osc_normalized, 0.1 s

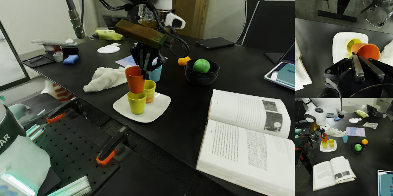R 432 29 180, -6 16 -99, -15 97 17, 4. Camera 48 -314 452, 61 53 -59, 64 -76 -1

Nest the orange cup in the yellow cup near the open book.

[0.002, -0.001, -0.001, 0.000, 0.000, 0.000, 1.00]
